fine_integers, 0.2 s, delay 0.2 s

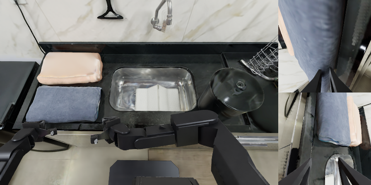R 313 209 269, 49 66 -57, 73 4 68, 50. L 325 539 225, 73 13 -67, -68 -1 -74, 14. Camera 132 35 931, 47 2 -88, 2 -100 -1
31308,20898,26931,16060,22513,14510,4950,32532,53924,22495,-17471,16386,-6346,1430

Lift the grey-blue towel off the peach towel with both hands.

30930,16061,29972,15890,22583,14708,5034,32616,56071,22785,-17682,16014,-6127,3630
